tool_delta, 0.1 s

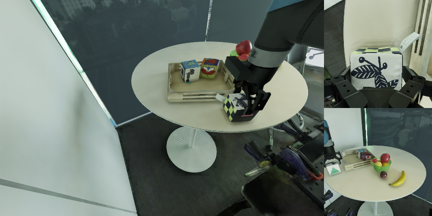R 253 320 309, 0 100 0, 1 0 100, 85. Camera 379, -7 72 70, 100 9 0

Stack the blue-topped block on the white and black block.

R500501482500500500501
